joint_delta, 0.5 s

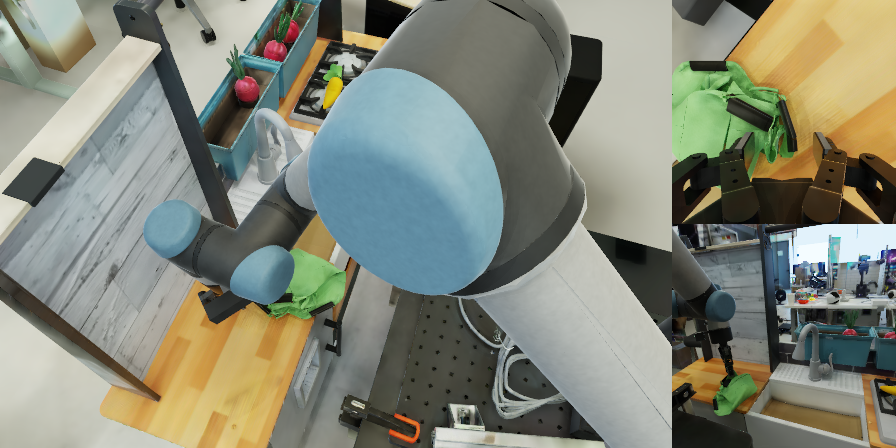R joints -187 -41 100 -141 -103 213, 594 3 418, -16 -20 -97, 61 75 -26, 52. Camera 314 304 1227, 20 -51 -83, -93 -37 0

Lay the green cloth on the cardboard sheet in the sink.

R497505501494500497499
